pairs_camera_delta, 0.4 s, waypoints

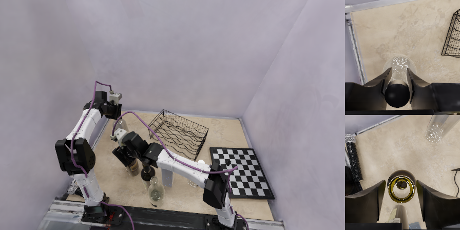R -236 197 701, -73 8 68, 50 -61 61, 64. L -356 10 898, 16 2 99, 97 19 -16, 30. Camera 873, 3 -70 -72

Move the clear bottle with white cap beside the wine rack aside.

R: position x=-4 y=-17 z=-11 rotation rx=+1.8 ry=-2.2 rz=+2.1 grip=-40 | L: position x=+1 y=+18 z=+19 rotation rx=-2.5 ry=+0.0 rz=-0.1 grip=+25
